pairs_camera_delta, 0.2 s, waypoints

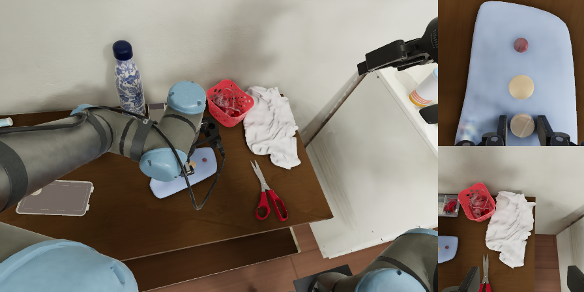R 300 -146 517, -26 6 96, 95 -16 26, 87. L -114 61 799, -15 51 85, 40 81 -42, 34. Camera 749, 15 -52 -84

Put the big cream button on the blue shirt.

L: position x=+1 y=-7 z=-11 rotation rx=+0.1 ry=+0.0 rz=+0.0 grip=+1
